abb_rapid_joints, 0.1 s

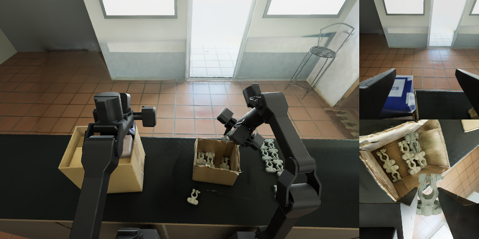R joints 7 104 112 -86 -20 -139, 358 -132 235, 17 36 -92, 50 77 39, 24. L joints 1 68 83 -38 0 0, 361 236 382, 93 2 -38, 2 -100 -1, 86. Camera -67 55 797, 68 2 -74, 2 -100 -1
T_ROB_R: MoveAbsJ [6.7,103.7,112.3,-86.1,-19.8,-138.9], vmax, fine, tool0;
T_ROB_R: g_MoveTo 24.0;
T_ROB_L: MoveAbsJ [1.1,67.7,83.0,-37.7,0.1,0.2], vmax, fine, tool0;
T_ROB_L: g_MoveTo 86.0;

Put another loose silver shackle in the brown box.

T_ROB_R: MoveAbsJ [15.8,107.9,104.1,-75.7,-19.6,-150.1], vmax, fine, tool0;
T_ROB_R: g_MoveTo 13.9;
